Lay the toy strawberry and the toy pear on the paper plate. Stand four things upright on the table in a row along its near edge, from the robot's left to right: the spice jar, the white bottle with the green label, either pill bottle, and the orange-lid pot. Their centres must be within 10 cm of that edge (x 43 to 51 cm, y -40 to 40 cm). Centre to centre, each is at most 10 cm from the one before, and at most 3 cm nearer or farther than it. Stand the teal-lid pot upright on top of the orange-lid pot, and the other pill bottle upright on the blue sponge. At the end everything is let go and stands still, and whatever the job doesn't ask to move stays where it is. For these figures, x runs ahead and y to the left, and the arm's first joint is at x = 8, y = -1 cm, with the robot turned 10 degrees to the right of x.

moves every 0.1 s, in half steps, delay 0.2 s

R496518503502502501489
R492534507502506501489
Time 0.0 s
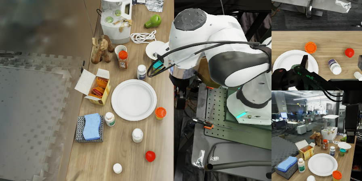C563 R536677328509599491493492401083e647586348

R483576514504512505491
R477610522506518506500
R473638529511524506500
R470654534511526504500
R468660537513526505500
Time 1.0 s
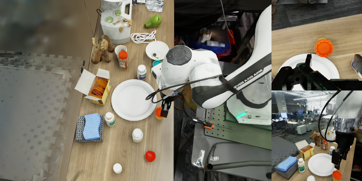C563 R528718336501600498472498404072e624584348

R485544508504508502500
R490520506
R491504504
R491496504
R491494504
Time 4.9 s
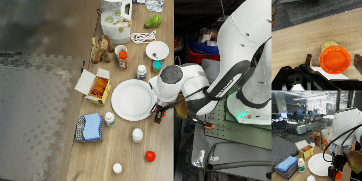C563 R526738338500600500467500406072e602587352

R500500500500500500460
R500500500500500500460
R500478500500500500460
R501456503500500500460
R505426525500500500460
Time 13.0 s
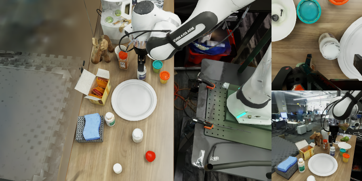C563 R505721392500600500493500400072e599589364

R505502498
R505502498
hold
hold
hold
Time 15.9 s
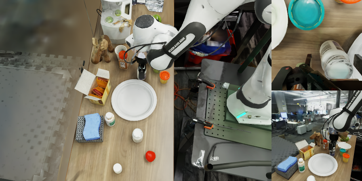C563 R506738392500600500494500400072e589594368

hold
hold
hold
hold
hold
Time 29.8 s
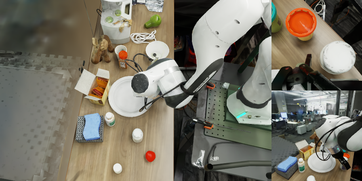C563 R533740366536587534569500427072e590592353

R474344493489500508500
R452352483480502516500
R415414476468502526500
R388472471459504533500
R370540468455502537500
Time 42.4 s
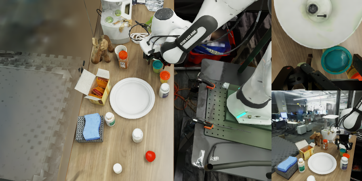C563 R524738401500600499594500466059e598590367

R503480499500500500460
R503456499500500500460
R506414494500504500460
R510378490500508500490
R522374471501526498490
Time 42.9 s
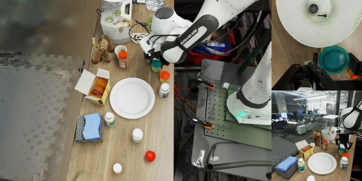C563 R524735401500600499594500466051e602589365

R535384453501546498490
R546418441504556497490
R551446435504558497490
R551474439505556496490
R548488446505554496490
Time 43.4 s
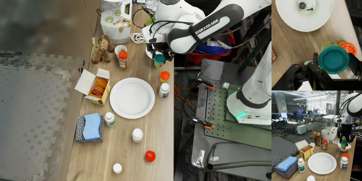C563 R527716393498600497583500444051e617584359

R537512461505542496490
R528528474505532496490
R516540488504520497490
R504548500504512500490
R495544504504508500490
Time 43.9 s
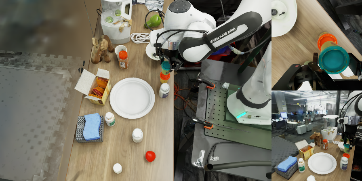C563 R534718385500600497567498426051e625583356

R492540507504506500490
R489530508504504500490
R487520507504504500490
R487512507
R487508507
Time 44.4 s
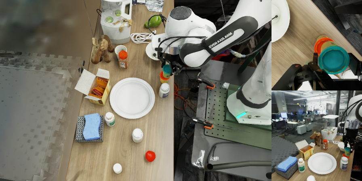C563 R535723385500600498566498425051e622584356

R487506507
R487506507
R490506506
R491506504
R494504503
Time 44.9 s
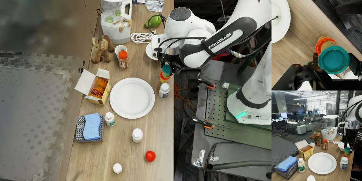C563 R535724385500600499565499424051e621584357

R494500503
R496498503
hold
hold
hold
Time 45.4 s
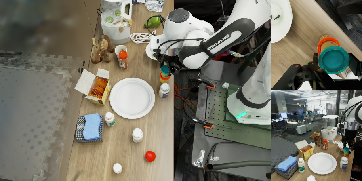C563 R534724385500600500565500424051e620584357

hold
R502498501500500500532
R502498501500500500532
R502496501500500500532
R503496499500500500524
R503476499500500500515
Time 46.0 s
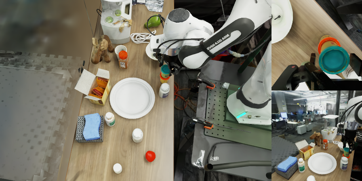C563 R534724386499600500564500424068e620584357

R504456500500500500506
R502432530500502500500
R503414561502504501500
R501418607505508503500
R503430641505510503500
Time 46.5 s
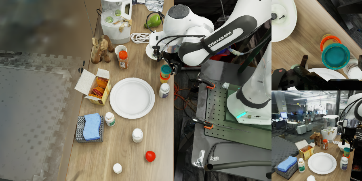C563 R532718389499600500563501423083e622584357

R502454663505510503500
R500474671506510501500
R495492673506510501500
R490506672505508498500
R482520675505508498500
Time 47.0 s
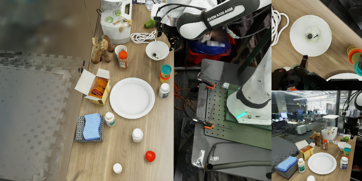C563 R532707418494600506555508417083e623584360

R478526679506508501500
R475536680508508502500
R472544681507508504500
R470556677506510506500
R466564675505510507500
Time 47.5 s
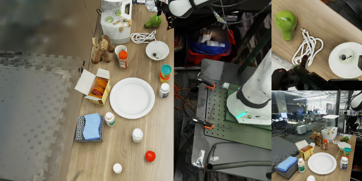C563 R532708450495599512548513413083e610588371

R469578658505508507500
R470588643503506506500
R471588603502504505500
R473582570
R474558536
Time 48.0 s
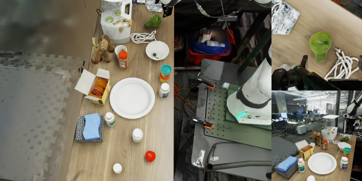C563 R530719477494598517541518411083e596596383

R477534517499498506500
R480516507499496506500
R484506505498496508500
R487504502498498508500
R488506500498498508500
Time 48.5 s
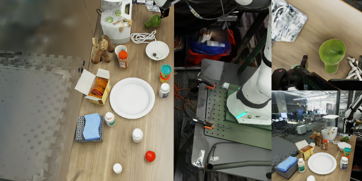C563 R529726482495598518541519411083e590602389

R493506501
R496506500
R497506501
R498504499
hold
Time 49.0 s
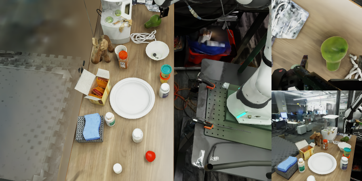C563 R527726482491598517541519411083e591602389

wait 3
R499516497
R496532495
R496552495
R497568496
R501570498
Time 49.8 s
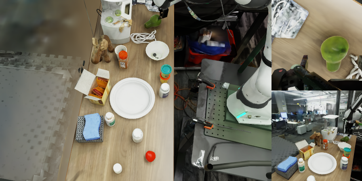C563 R526730482491598517541519411083e589603391

R503566499
R502548501
R501532503
R498516504
R498504504
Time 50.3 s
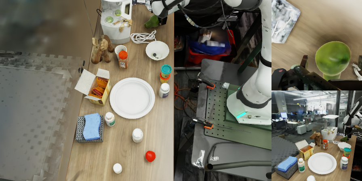C563 R527741481491598517541519411083e586608394

R496498503
R496498503
hold
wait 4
R500502500498500499460
R500502500498500499460
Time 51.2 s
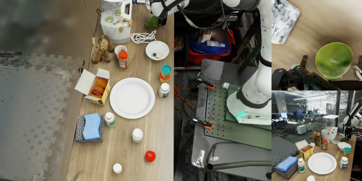C563 R526742481491598517541519411083e585609395

R501502498498500499460
R501502498498500499460
R502504496499500497460
R503506495499500497460
R503476495499500497460
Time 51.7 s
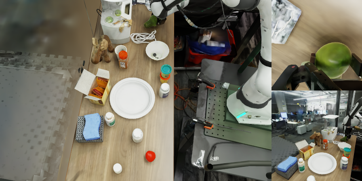C563 R526742482491598517541520411059e585609395

R503448495499500497460
R497402476
R495362454
R489352407
R487358365
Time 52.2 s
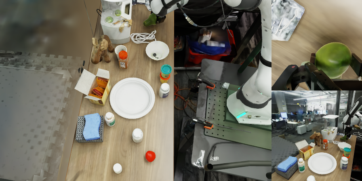C563 R524734482490598517542520411059e588605391

R488390325
R491418304499504497490
R494442297499506497490
R496458298500506496490
R497470300500506496490
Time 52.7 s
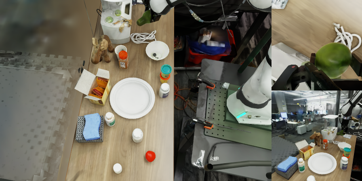C563 R514715456489598517543520412059e596594377

R493478303500506496490
R491486306501506498490
R490494310501506498490
R490504313502506496490
R490512317504506497490
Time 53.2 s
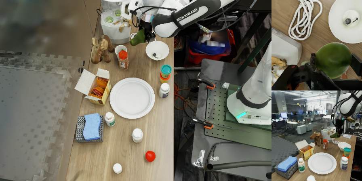C563 R506712420490598515542518411059e602588366

R487524322504504497490
R486534329504504497490
R486552342504506500490
R483570356504506500490
R486590388504504500490
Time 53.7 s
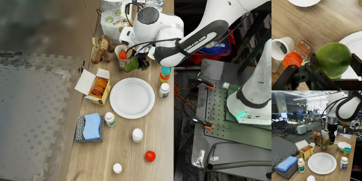C563 R499717385491599515542517411059e600588360

R485604414
R489602453504504502490
R491596479504504502490
R491574495505504503490
R492556502505504503490
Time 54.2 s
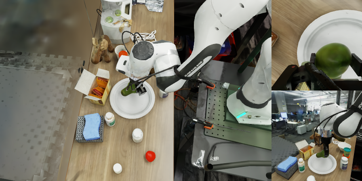C563 R497734367493599515542516411059e590592357

R493532505504502505490
R494514503504502505490
R496502503504502505490
R497500501505502503490
R499500502505502503490
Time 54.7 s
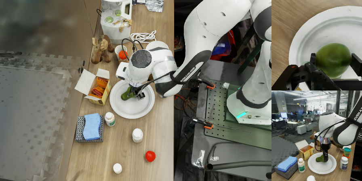C563 R497741367493599515541516410059e584596358

R499500502505502503490
hold
hold
hold
hold
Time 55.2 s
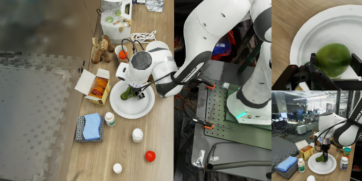C563 R496741367492598517541519411059e583596357

hold
hold
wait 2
R503500499500500500524
R503498499500500500524
R503498499500500500524
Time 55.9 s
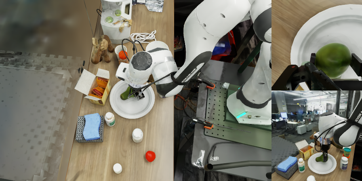C563 R496741368492598517540519410059e583596357

R503496499500500500517
R503478499500500500508
R503462499
R502428501
R504398502
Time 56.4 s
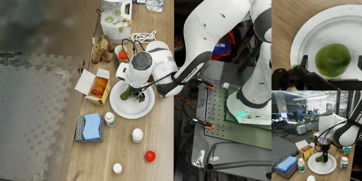C563 R496740368492598517540519410083e585595357

R501382532496506495500
R495376559490510493500
R481386597484514491500
R471400621481516489500
R460424636479520489500
